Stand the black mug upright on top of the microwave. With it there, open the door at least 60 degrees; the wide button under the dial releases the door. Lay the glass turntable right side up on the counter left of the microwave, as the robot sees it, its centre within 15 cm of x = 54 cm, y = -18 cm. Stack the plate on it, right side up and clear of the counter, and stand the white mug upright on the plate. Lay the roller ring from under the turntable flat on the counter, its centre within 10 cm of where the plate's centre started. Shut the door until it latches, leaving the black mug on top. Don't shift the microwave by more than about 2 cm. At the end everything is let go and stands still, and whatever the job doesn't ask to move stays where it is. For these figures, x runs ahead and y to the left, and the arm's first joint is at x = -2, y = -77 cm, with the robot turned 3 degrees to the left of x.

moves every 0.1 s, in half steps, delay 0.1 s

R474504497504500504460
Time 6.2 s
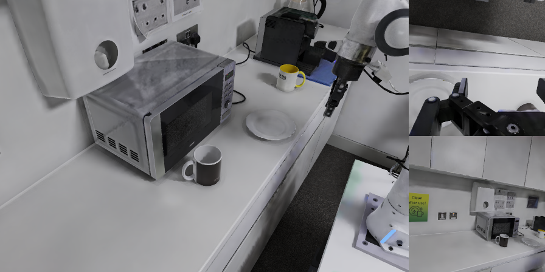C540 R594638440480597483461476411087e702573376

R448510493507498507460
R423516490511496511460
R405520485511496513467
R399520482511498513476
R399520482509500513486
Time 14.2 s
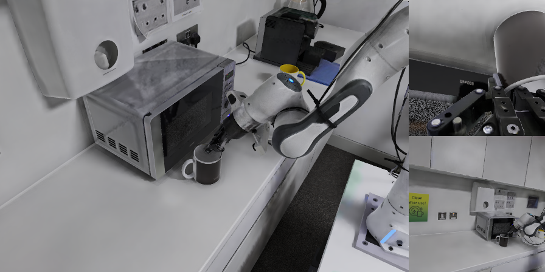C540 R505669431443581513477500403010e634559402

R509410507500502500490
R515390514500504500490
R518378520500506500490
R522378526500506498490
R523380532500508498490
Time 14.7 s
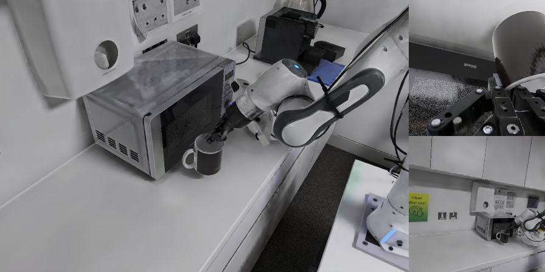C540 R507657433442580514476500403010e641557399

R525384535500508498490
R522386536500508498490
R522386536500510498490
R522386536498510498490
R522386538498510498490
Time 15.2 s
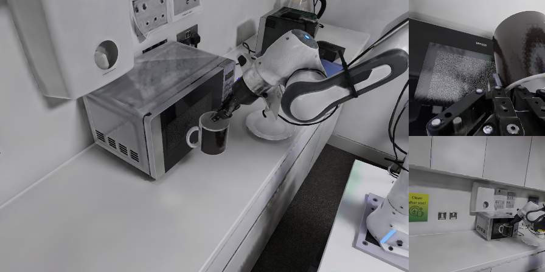C540 R510640437443580517472500404010e652556395

R524386539498510500490
R524386539498510500490
R524386537498510498490
R524386537498510498490
R522386536500510498490
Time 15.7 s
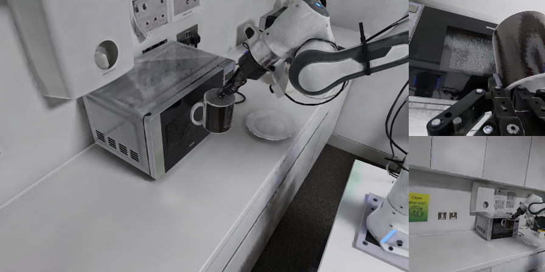C540 R514623443444581519468500405010e659556393

R522386540500512498490
R522388542500512498490
R517392554500512498490
R512396561500514498490
R500408576500514498490
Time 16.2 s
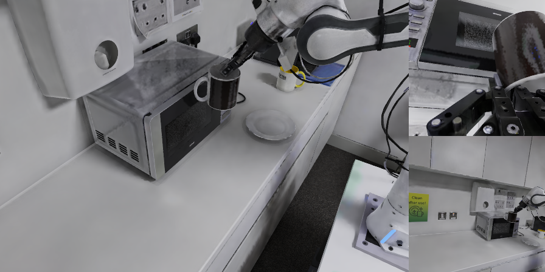C540 R516606448444580520465499406010e662556392

R491418586500514498490
R476438596500514496490
R464454603500514496490
R451470608503512494490
R447480609503512494490
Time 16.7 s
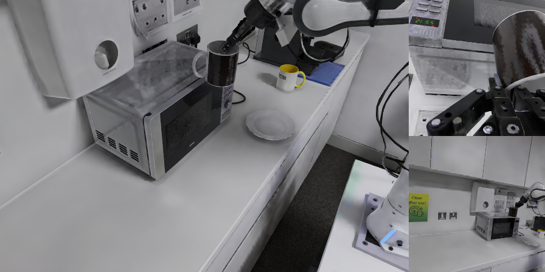C540 R514596461444580523459498409010e657556395

R445484609503510494490
R445486609503510494490
R447484609503510494490
R447482609505510494490
R447482609505510494490
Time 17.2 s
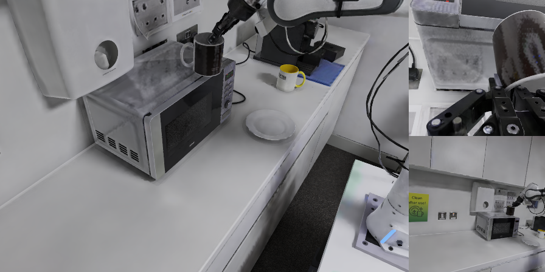C540 R505597477446580525454497411010e644557403

R449482609505510494490
R449482609503510494490
R449484609502510496490
R463482587502508496490
R466494577502508496490
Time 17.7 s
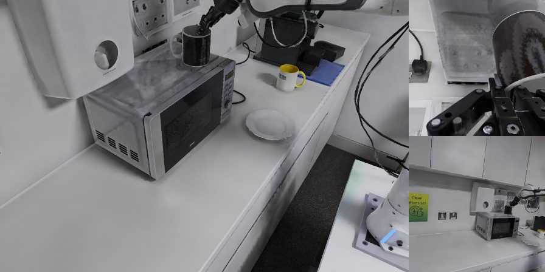C540 R496598492447580528450498413010e632561411

R471502567502506496490
R476504562502506496490
R485510551502506496490
R492512541502504496490
R497510532
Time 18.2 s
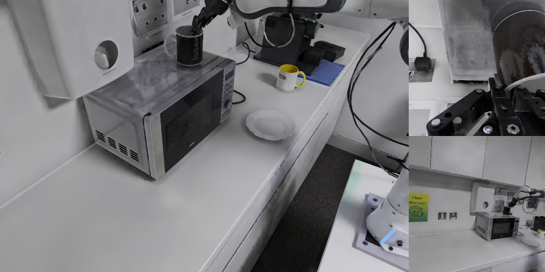C540 R492602499449581529449498414010e625564416

R499504528
R501498526
R501498526504504500490
R502502524504504500490
R502508524504504500490
R504508524
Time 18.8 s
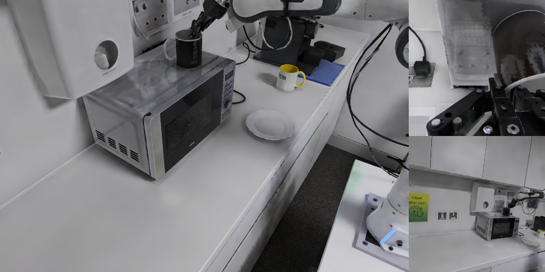C540 R491605500449581528449498414010e624565417

R504508524
R504508522
R506508523
R506508523
R506508523
R506508521
